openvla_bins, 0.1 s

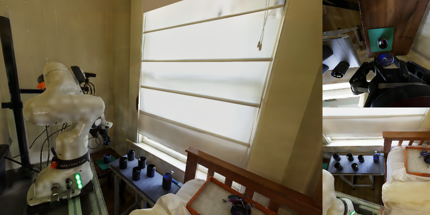R -495 325 1198, 9 91 40, -71 -23 67, 61. Camera 556, 7 -97 -22

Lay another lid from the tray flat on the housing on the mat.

127 139 131 127 128 128 60
